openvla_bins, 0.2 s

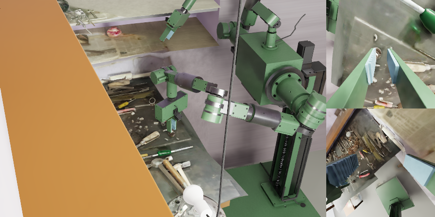R 13 -349 2130, -55 75 37, 31 -23 92, 86. L 36 84 1901, 1 82 58, -71 41 -58, 21. Camera 1220, 0 -82 -58

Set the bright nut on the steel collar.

128 128 128 128 128 128 253 90 125 132 127 127 126 62
